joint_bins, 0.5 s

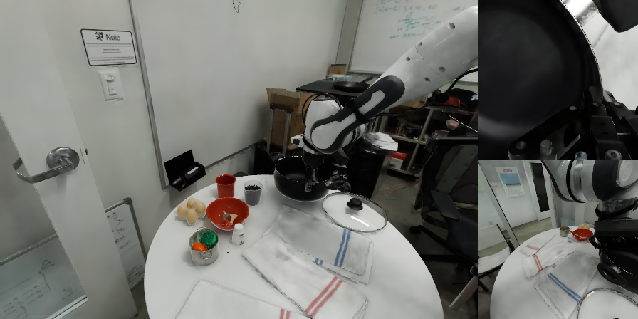R joints -23 69 5 -72 -10 141 -47, 678 -234 126, 0 -1 -100, -54 84 -1, 4. Camera 446 515 627, 53 -71 -46, -80 -61 1

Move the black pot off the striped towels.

127 146 128 147 126 127 124 0
